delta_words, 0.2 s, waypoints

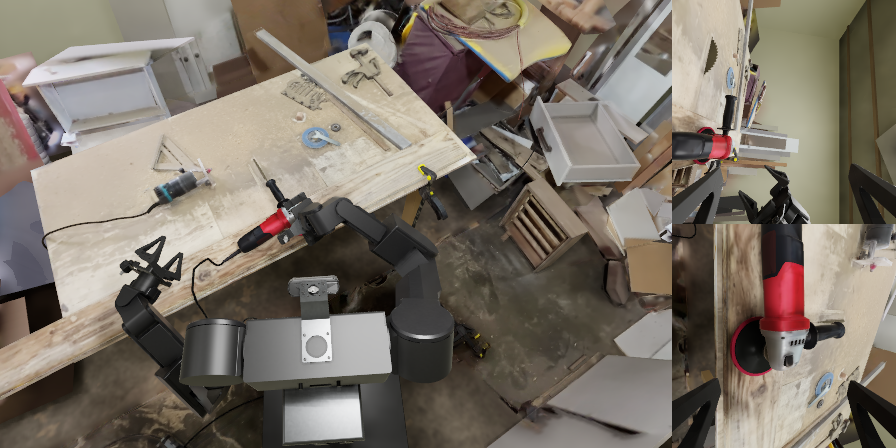R -131 1009 590, -45 76 46, -48 -64 60, 94. L -473 971 479, 39 -1 92, -15 -99 5, 91. Camera 1214, -2 87 49, 100 2 0

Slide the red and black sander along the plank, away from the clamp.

R right 1 down 5 near 2 ccw 1 open 1 L right 0 tipaway 0 close 1
